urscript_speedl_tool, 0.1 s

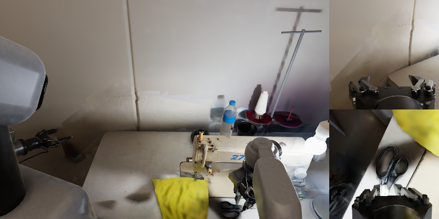R 293 765 434, 0 100 0, -44 0 90, 30. L -467 646 728, 58 28 77, 80 -3 -59, 88. Camera 779, 0 57 82, 100 0 0

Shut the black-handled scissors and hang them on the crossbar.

speedl(in_tool([0.003, -0.003, -0.031, 0.00, 0.00, 0.00]), a=5) # right
rq_move(255) # right
speedl(in_tool([0.000, 0.000, 0.000, 0.00, 0.00, 0.00]), a=5) # left
rq_move(0) # left
